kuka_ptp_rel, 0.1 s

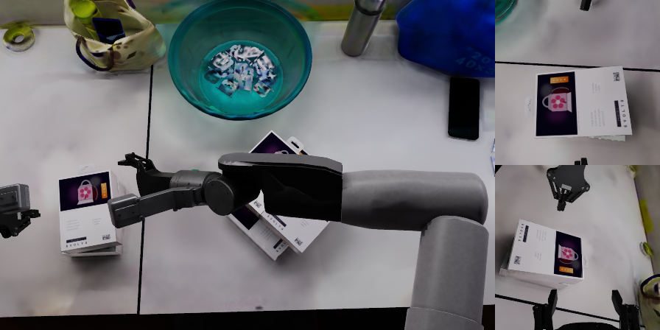R joints 86 18 -101 -100 48 23 7, 391 215 210, 24 79 -56, 86 10 50, 70. L joints -105 97 114 -95 -22 0 -71, 348 422 146, 19 -38 -90, -98 -15 -14, 0. Camera 147 -9 1021, 32 -1 -95, -2 -100 0

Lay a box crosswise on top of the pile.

R: PTP_REL {A1 0.28, A2 -1.09, A3 0.18, A4 0.61, A5 -0.01, A6 0.36, A7 0.38}
R: GRIP(70.2)
